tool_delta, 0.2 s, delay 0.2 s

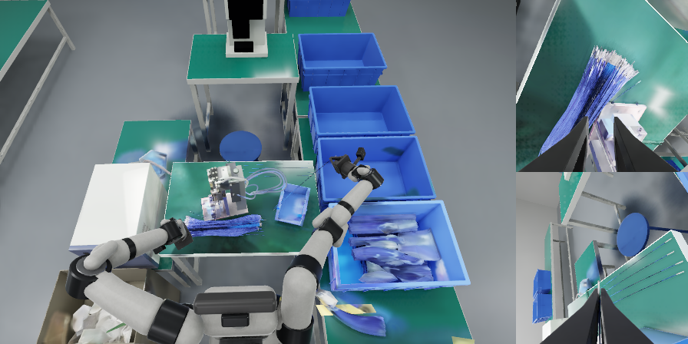R 330 1054 723, -46 43 78, 49 85 -18, 1. L -306 1134 407, -11 93 36, -52 -36 77, 20. Camera 1288, 0 85 53, 100 0 0

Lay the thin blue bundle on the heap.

R482518470504484484499 L561528492503505477501
